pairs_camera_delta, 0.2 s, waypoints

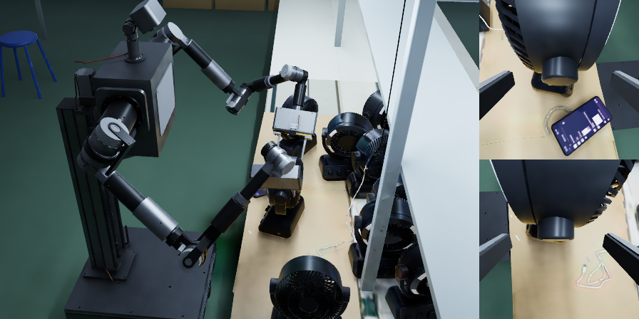R 133 111 1734, 17 47 86, 98 4 -21, 81. L 182 -20 1923, -17 98 -10, -98 -16 14, 82. Camera 1284, 0 -83 -56

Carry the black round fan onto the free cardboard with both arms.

R: position x=+0 y=+6 z=+7 grip=-16 | L: position x=-1 y=+9 z=+4 rotation rx=+0.0 ry=+0.0 rz=+0.0 grip=-17
